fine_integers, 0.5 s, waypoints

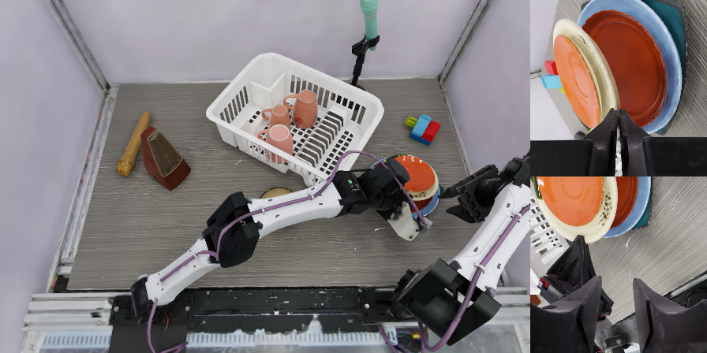R 184 -386 201, 46 3 -89, -78 -47 -42, 32. L 255 -301 109, 21 -71 -67, -48 52 -70, 4. Camera -166 8 944, 50 2 -87, -1 -100 -2
18443,-38569,20141,-24245,14341,-5606,3174,25494,-30097,10932,8562,-27272,12670,357

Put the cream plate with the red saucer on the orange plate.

18442,-38566,20143,-24245,14338,-5606,3164,26055,-30244,8180,8667,-27313,12546,0
